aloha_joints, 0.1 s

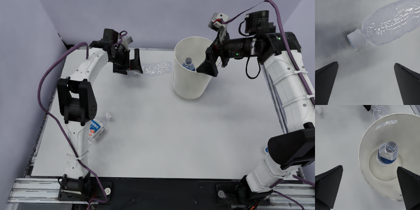R joints 9 106 113 -55 -45 -36, 424 -132 300, 36 78 -51, 90 -43 -2, 93. L joints -8 141 128 -48 25 -7, 544 158 72, 37 -47 -80, -21 -88 43, 93. Camera -27 29 799, 47 0 -88, 2 -100 1
[-0.136, 2.469, 2.233, -0.830, 0.443, -0.126, 0.99, 0.160, 1.845, 1.979, -0.969, -0.783, -0.634, 0.99]

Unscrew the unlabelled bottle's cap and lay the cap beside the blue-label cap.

[-0.152, 2.479, 2.273, -0.829, 0.506, 0.138, 1.00, 0.160, 1.845, 1.979, -0.969, -0.783, -0.634, 1.00]
